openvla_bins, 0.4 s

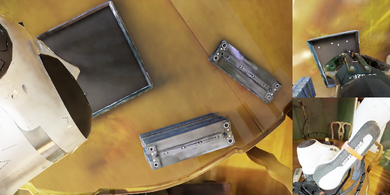R -212 -64 629, -17 -7 98, -28 -95 -12, 22. Camera 681, 15 9 -98

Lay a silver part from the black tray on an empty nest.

128 128 128 129 129 127 63
